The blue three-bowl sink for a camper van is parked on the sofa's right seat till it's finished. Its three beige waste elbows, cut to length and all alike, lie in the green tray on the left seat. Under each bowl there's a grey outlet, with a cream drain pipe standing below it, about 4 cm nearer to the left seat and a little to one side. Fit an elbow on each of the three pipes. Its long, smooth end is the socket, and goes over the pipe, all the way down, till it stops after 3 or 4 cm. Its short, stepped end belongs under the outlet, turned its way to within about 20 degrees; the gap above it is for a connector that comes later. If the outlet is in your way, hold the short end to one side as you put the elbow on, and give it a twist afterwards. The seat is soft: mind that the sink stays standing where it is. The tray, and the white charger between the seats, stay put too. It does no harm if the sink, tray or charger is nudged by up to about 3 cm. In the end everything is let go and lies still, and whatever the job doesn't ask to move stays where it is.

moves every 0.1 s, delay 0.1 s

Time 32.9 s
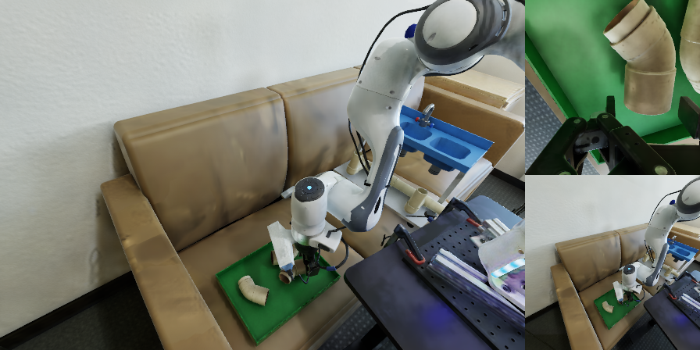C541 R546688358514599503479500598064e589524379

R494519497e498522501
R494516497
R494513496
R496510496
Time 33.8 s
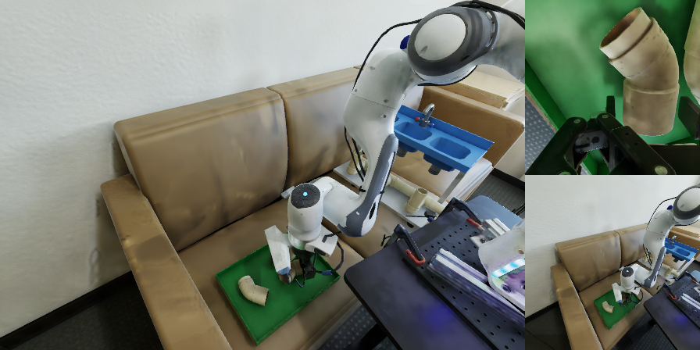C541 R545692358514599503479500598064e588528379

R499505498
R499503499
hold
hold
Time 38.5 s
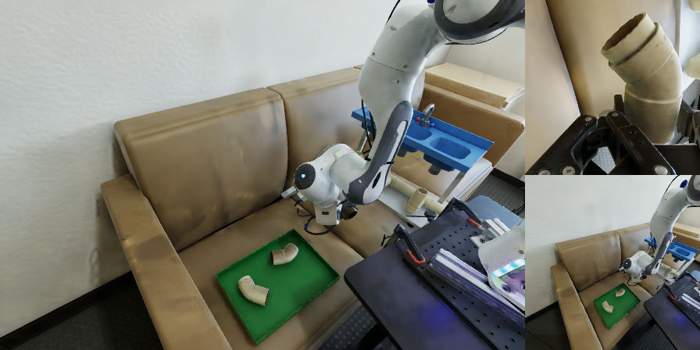C541 R594666403567566533565426517050e590510376

R544485540544528497490
R544488539545527497490
R544490537547524498490
R543493536548522498490e476536487
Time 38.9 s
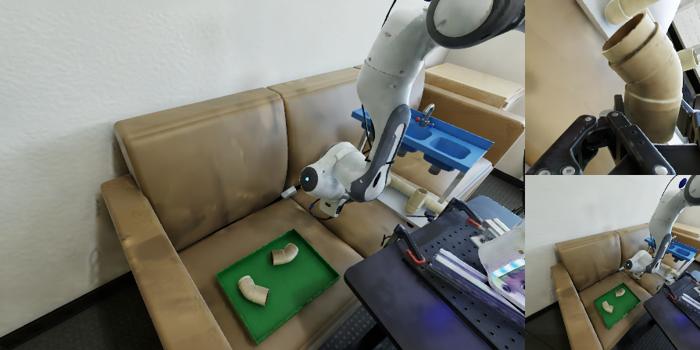C541 R608660414577550539562427471050e587511374

R543494536550519499490
R542494536551517499490
R537496533548513499490
R534498531546511499490
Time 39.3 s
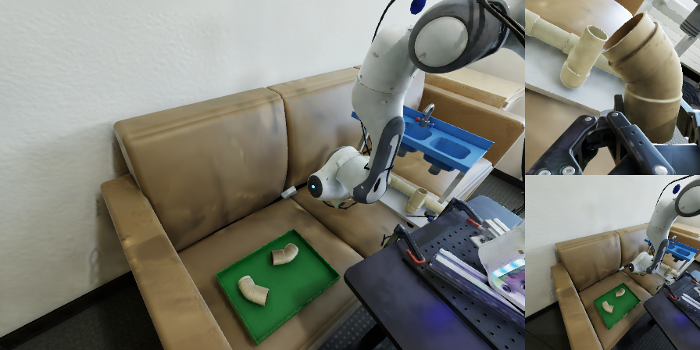C541 R623654426585529543552453429050e583518372

R527500526539508499490
R522502522533506499490
R513504515524504499490
R507505510518503499490
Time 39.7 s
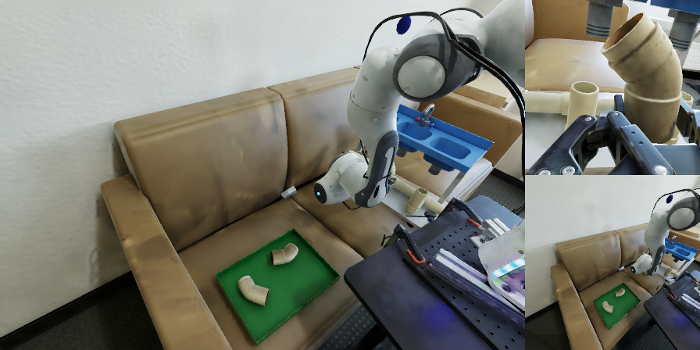C541 R634652434589511545546487412050e580528371

R500506505511502499490
R497506502506501499490
R495506500503501499490
R496505499
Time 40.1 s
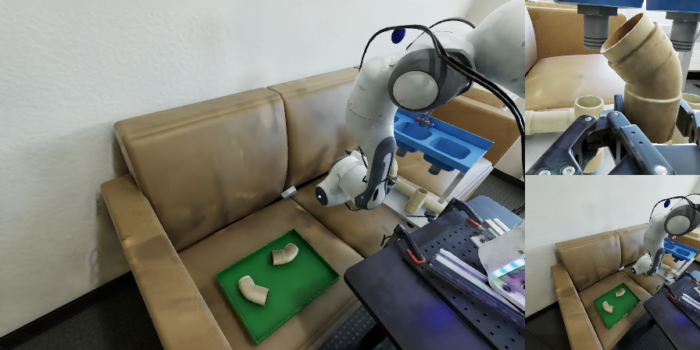C541 R636652436589508546546494411050e580531370

R496505499
R497505499
R497505499
R498504500
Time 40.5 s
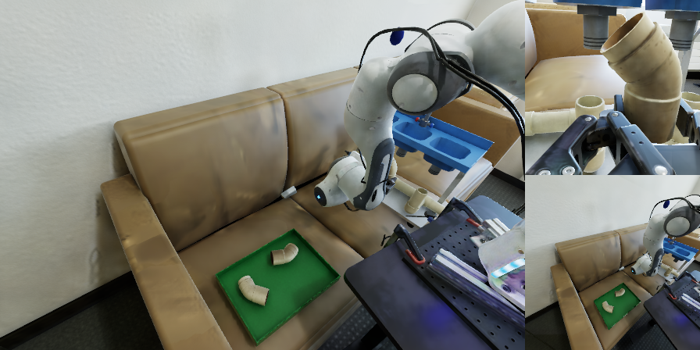C541 R635652436589507545545495411050e579532370

R499503500
hold
hold
hold
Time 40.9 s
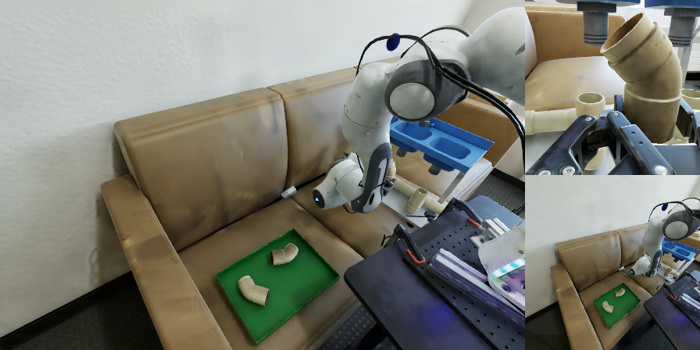C541 R635654436589506545545495411050e579535369

hold
hold
hold
hold
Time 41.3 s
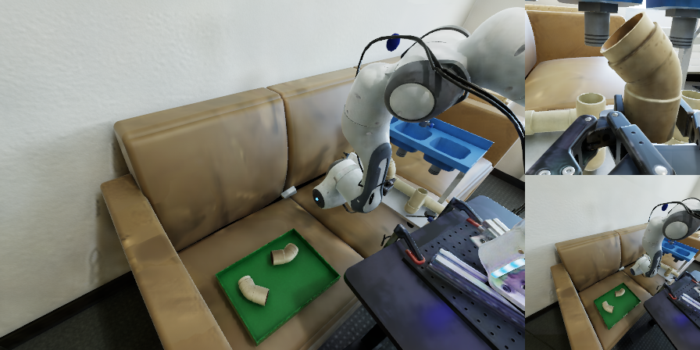C541 R635653436589506545545495411050e579535369

R501499503499501500490
R503499507498501500490
R507499518495502498490
R512500527493502497490
R516501536491502495490
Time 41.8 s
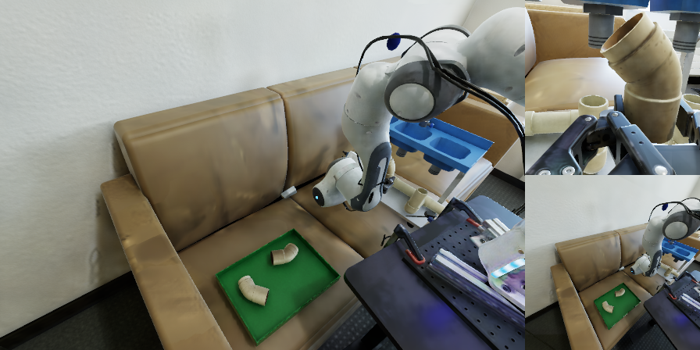C541 R635652438589505545545491411050e579535370

R519504541489502495490
R520507545489502494490
R519509546488501494490
R516511544489500495490
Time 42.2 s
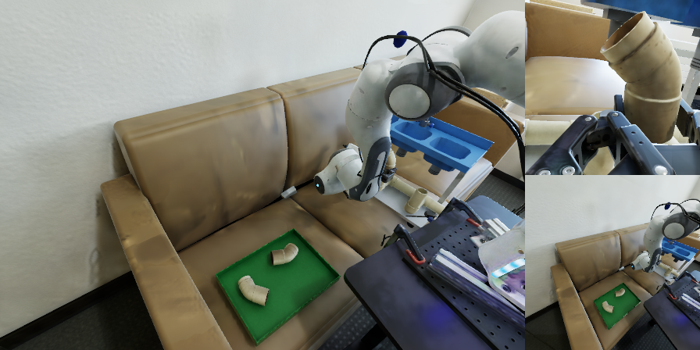C541 R641651450592504540540478411050e584537375

R514511540490499495490
R511513532493498496490
R508515525495497497490
R506516517497497498490
